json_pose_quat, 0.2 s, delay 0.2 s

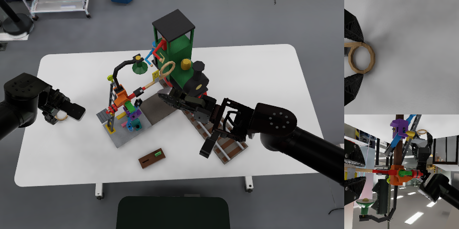R 483 28 253, 41 91 -4, -2 6 100, 19. L 524 462 7, 11 25 -96, -91 41 0, 57. Camera 161 -12 856, 39 1 -92, 0 -100 -1
{"right": {"position": [0.483, 0.028, 0.253], "rotation": [0.158, 0.135, 0.710, 0.673], "gripper": 0.019}, "left": {"position": [0.524, 0.462, 0.007], "rotation": [0.116, -0.539, 0.831, 0.077], "gripper": 0.057}}

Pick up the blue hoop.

{"right": {"gripper": 0.021}, "left": {"position": [0.514, 0.450, 0.044], "rotation": [0.106, -0.539, 0.834, 0.057], "gripper": 0.016}}
